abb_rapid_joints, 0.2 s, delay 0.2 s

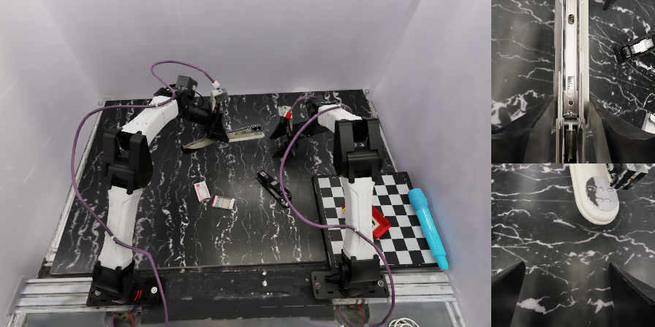R joints 4 139 105 -48 -68 -81, 462 -134 42, -1 93 -38, 100 1 -2, 78. L joints -17 142 125 -50 56 33, 470 31 97, -2 -86 -52, -89 -22 41, 34. Camera -129 -37 835, 55 0 -84, -3 -100 -2
T_ROB_R: MoveAbsJ [3.8,139.1,104.6,-48.3,-68.0,-80.5], vmax, fine, tool0;
T_ROB_R: g_MoveTo 78.0;
T_ROB_L: MoveAbsJ [-16.5,142.1,125.4,-49.7,55.7,33.3], vmax, fine, tool0;
T_ROB_L: g_MoveTo 34.3;

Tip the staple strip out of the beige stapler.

T_ROB_R: g_MoveTo 78.2;
T_ROB_L: MoveAbsJ [-13.1,148.5,131.6,-49.2,59.9,-26.4], vmax, fine, tool0;
T_ROB_L: g_MoveTo 0.0;
